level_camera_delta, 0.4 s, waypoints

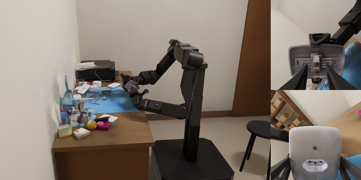R -25 631 1798, 29 9 -95, -76 63 -17, 84. L -12 641 1772, -20 -39 90, 52 74 44, 35. Camera 803, 0 34 94, 100 0 0

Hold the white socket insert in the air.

R500500500500501500486 L500500500500501500465
